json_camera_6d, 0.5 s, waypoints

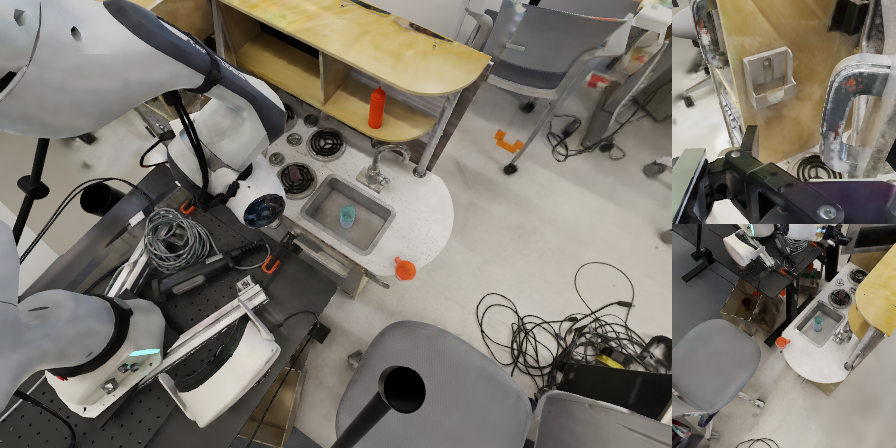R -259 -222 703, -45 -61 65, 88 -43 20, 88. Camera 888, 0 -38 -92
{"arm": {"position": [-0.259, -0.222, 0.703], "rotation": [-0.158, -0.667, -0.729, 0.879, -0.430, 0.204], "gripper": 0.088}}

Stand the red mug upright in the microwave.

{"arm": {"position": [-0.301, -0.203, 0.694], "rotation": [-0.188, -0.669, -0.719, 0.879, -0.441, 0.181], "gripper": 0.087}}
